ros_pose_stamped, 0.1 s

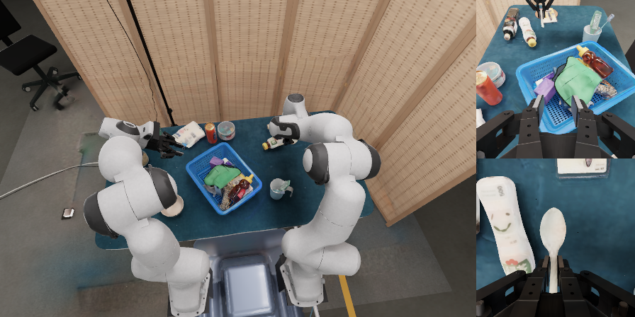R 610 -269 127, 1 -1 -100, -98 -20 -1, 9. L 504 259 280, 4 -76 -65, -100 -5 0, 35. Camera -166 21 1248, 53 -2 -85, -8 -100 -2
right_pose: {position: {x: 0.6104, y: -0.2693, z: 0.1267}, orientation: {x: -0.774, y: 0.633, z: -0.007, w: 0.002}}
right_gripper: {position: 0.0090}
left_pose: {position: {x: 0.5036, y: 0.2587, z: 0.2804}, orientation: {x: 0.656, y: -0.626, z: 0.304, w: 0.290}}
left_gripper: {position: 0.0352}

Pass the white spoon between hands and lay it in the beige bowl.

right_pose: {position: {x: 0.5974, y: -0.2477, z: 0.2017}, orientation: {x: -0.767, y: 0.640, z: 0.023, w: 0.022}}
right_gripper: {position: 0.0000}
left_pose: {position: {x: 0.5040, y: 0.2486, z: 0.2791}, orientation: {x: 0.657, y: -0.626, z: 0.305, w: 0.290}}
left_gripper: {position: 0.0353}
